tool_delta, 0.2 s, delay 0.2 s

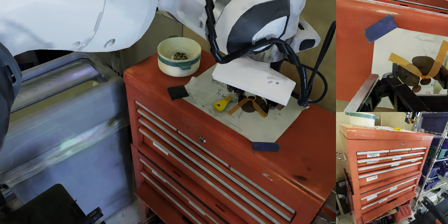R 194 471 502, 9 99 12, -85 1 53, 55. Camera 532, 0 70 72, 100 0 0

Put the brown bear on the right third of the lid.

R490437507500502508460
